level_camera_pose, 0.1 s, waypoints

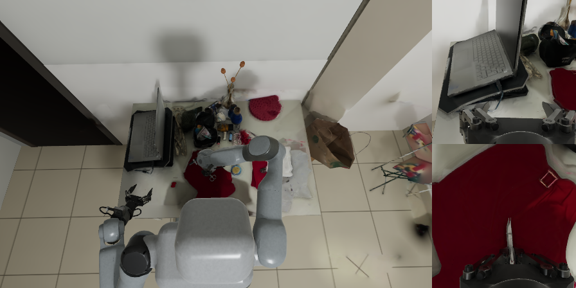R -47 1377 371, 0 100 0, 79 0 61, 9. L -384 1196 255, 19 58 79, 98 -2 -22, 89. Camera 1400, -1 92 38, 100 1 0
R488844343500600500579500561009 L404799314519558579598498478089

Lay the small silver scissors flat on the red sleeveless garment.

R488844343500600500579500561022
